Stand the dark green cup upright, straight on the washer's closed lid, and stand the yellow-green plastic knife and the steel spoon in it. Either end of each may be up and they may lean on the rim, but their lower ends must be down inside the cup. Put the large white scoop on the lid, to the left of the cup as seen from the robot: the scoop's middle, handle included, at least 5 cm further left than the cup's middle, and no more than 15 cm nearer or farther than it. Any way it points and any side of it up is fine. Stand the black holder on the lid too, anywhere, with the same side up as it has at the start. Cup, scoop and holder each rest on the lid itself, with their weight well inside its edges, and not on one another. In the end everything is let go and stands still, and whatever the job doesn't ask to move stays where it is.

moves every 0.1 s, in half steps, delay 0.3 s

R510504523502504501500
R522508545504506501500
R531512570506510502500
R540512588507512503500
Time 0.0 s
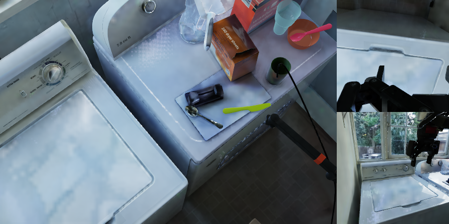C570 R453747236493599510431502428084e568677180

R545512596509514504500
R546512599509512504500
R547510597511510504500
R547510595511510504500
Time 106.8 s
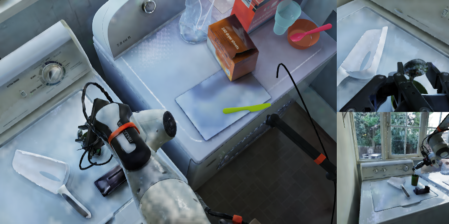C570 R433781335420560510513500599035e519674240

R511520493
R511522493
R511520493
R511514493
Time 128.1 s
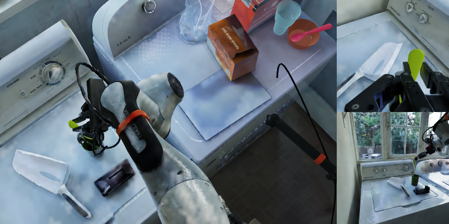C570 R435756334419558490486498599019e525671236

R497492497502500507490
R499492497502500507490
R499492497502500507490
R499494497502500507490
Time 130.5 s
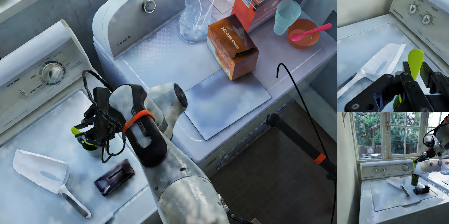C570 R436764331416553489486497599019e525672238

R501544515
R499540515
R499532515
R499530515
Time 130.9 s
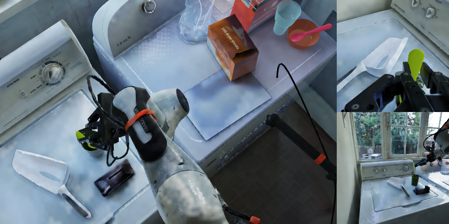C570 R437771331416553489485497599019e523673241

R498530516
R498534516
R498536516
R499532515
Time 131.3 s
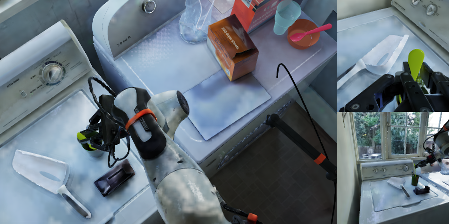C570 R438774331416553489485497599019e523674242

R497526514
R497520514
R496516516
R496516516
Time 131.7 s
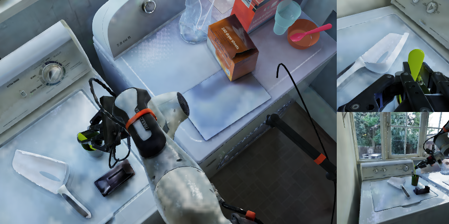C570 R438776331416553489485497599019e522674243

R495514513
R494510511
R491506507
R492500505
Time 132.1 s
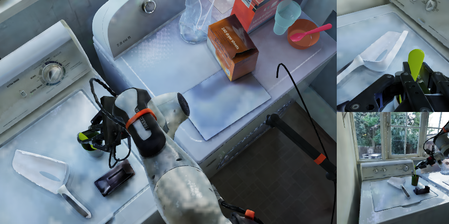C570 R438778332416553490486497599019e522675244

R494498504
R497498501
hold
hold
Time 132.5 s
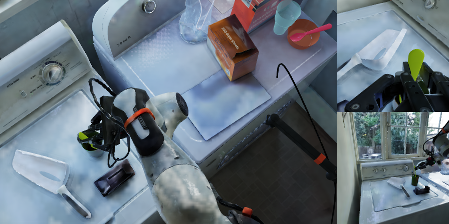C570 R438779333416554490486496599019e521675245

hold
R501500498500500500524
R501500498500500500524
R501500498500500500524
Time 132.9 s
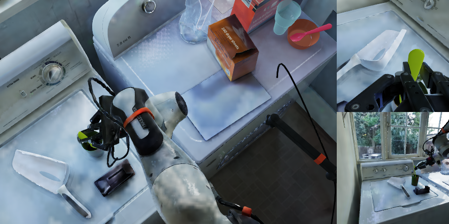C570 R437779333416554490486496599019e521675245

R501500498500500500515
R501500498500500500506
hold
hold
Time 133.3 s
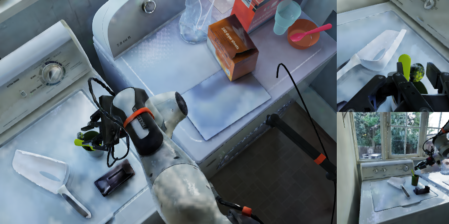C570 R437779333416554490486496599040e521675245

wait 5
R519488501
R538476502
R559462503
R575448500
R580434487
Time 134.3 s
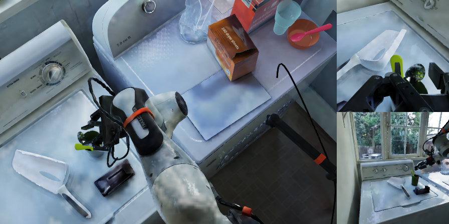C570 R438779333416554491486496599043e522675245

R579428477
R566428461
R554430452494498498500
R537448454494498498500
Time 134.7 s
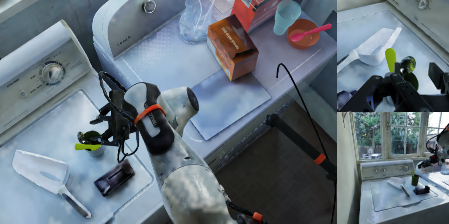C570 R446773336416554492487494599043e525674242

R526466461494498498500
R518482468494498498500
R516494476493498497500
R516496480493498497500
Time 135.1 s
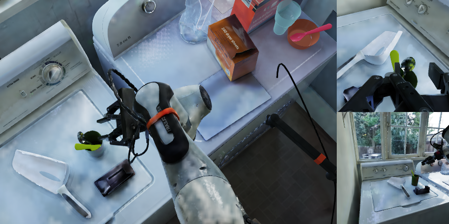C570 R452764333416554493487493599043e529670236

R515496484493498497500
R511492487
R510492491
R507494494
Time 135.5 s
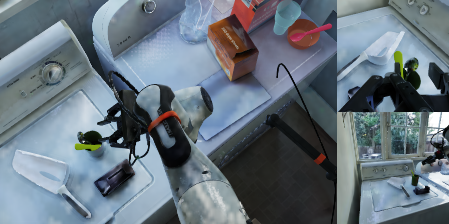C570 R452764331416554492487494599043e530670234

R503496497
hold
hold
hold
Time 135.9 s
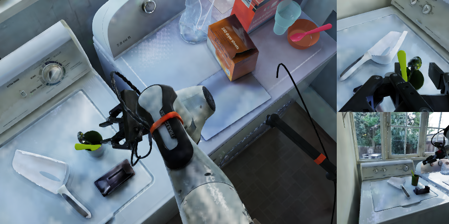C570 R454763330417554491486497599043e530669233

R497502501
R497502501
R497502501
R497502501
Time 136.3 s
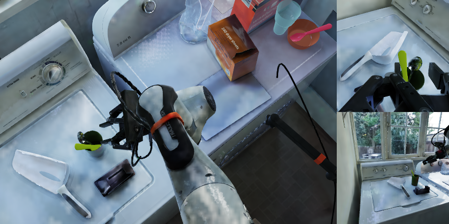C570 R454763330417554490486497599043e531669233

R497502501
R497502501
R497502501
R497502501
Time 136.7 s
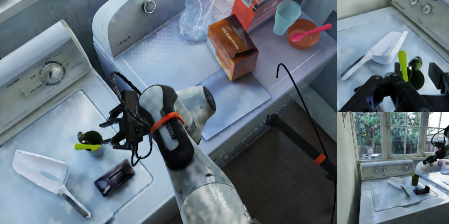C570 R454763330417554490486497599043e531669233

hold
R497502501
hold
hold
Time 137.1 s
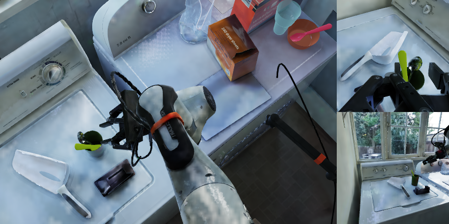C570 R454763330417554490486497599043e531669233

done
